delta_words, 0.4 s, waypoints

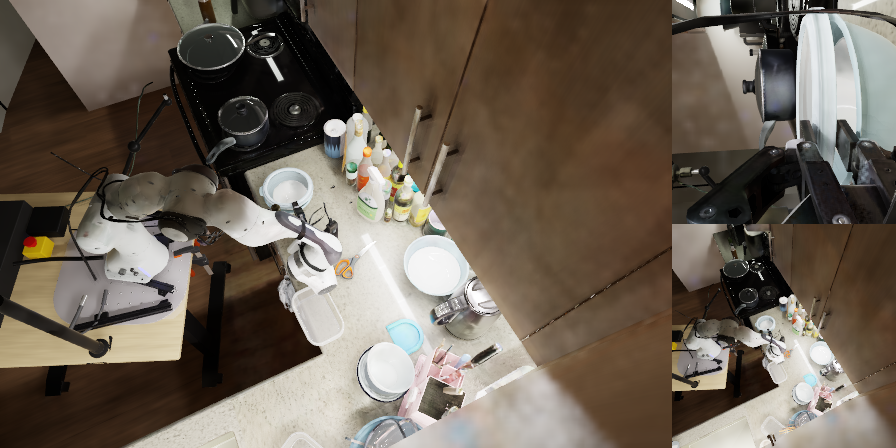R -140 1326 777, -33 8 94, 3 100 -8, 23. Camera 1432, 0 88 47, 100 0 0

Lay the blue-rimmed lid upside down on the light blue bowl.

R right 4 near 11 tipleft 1 open 1
